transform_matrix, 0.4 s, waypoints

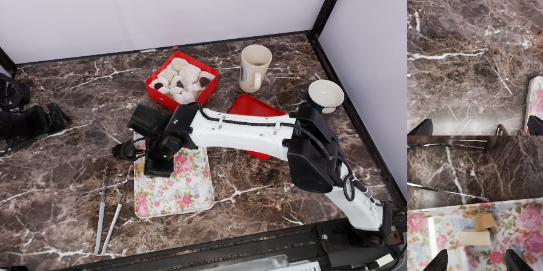R 257 100 50, 5 43 -90, 99 -11 0, 58. L 359 331 141, 44 -21 -88, 14 -95 29, 95. Camera -35 4 716, 48 -8 -88, -16 -99 0
right matrix: 0.101 0.994 0.047 0.257 0.895 -0.111 0.433 0.100 0.435 -0.001 -0.900 0.050; gripper: 0.058
left matrix: 0.889 0.143 0.436 0.359 0.253 -0.945 -0.206 0.331 0.382 0.294 -0.876 0.141; gripper: 0.095

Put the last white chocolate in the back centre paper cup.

right matrix: 0.062 0.997 0.039 0.257 0.898 -0.072 0.434 0.111 0.436 0.008 -0.900 0.025; gripper: 0.059
left matrix: 0.889 0.143 0.436 0.359 0.253 -0.945 -0.206 0.331 0.382 0.293 -0.876 0.141
